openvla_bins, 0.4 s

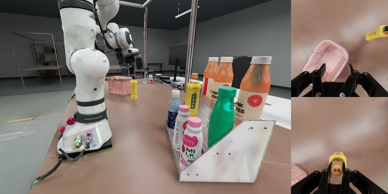R -97 -160 1029, 18 94 30, 2 30 -95, 31. L -237 -326 1242, 15 95 29, -2 29 -96, 68. Camera 377, 0 -96 -29

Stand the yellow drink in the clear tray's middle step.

142 85 73 127 130 128 0 128 128 128 128 128 128 199
